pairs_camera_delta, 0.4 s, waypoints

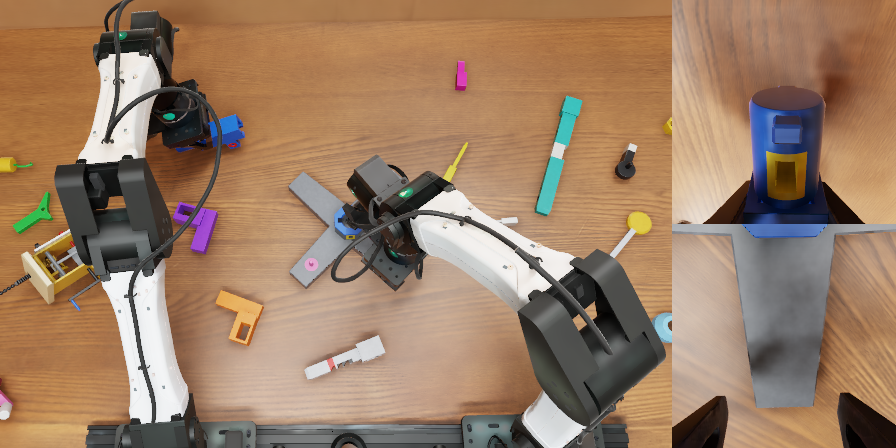R 97 57 892, 1 32 95, 68 -70 23, 58. L -222 -148 968, 24 29 93, -19 -92 34, 30. Camera 913, 0 -34 -94

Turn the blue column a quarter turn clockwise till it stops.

R: position x=+0 y=+0 z=+0 rotation rx=+0.1 ry=+0.0 rz=+0.0 grip=-1 | L: position x=+0 y=-4 z=-5 rotation rx=+0.9 ry=+0.2 rz=+0.4 grip=-30
